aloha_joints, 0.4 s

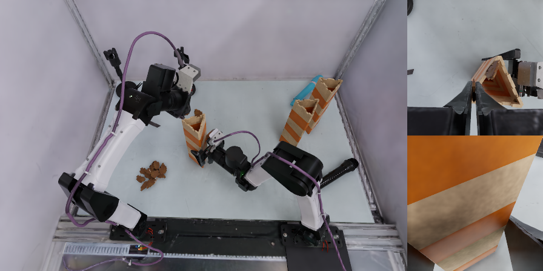R joints 53 116 43 71 3 0, 315 91 98, 65 76 -4, 76 -65 1, 73. L joints -27 85 97 -54 6 6, 329 120 313, 61 -45 -65, -59 -81 0, 2. Camera -184 21 963, 53 6 -85, 4 -100 -4
[-0.466, 1.480, 1.695, -0.951, 0.112, 0.107, 0.02, 0.926, 2.026, 0.744, 1.240, 0.053, 0.006, 0.85]

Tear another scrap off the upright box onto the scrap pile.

[-0.166, 1.245, 1.429, -0.799, 0.308, 0.418, 0.00, 0.930, 2.029, 0.735, 1.218, 0.068, 0.009, 0.78]
